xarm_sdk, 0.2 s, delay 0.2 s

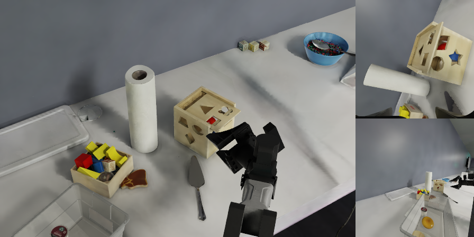R 410 -230 154, 99 -7 -16, -17 -37 -91, 74. Camera -302 309 1067, 64 -38 -67, -51 -86 0
arm.set_servo_cartesian([410.2, -230.0, 153.8, -99.7, -22.3, -90.5])
arm.set_gripper_position(850)

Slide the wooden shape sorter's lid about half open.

arm.set_servo_cartesian([426.3, -260.1, 134.9, -94.1, -9.4, -97.0])
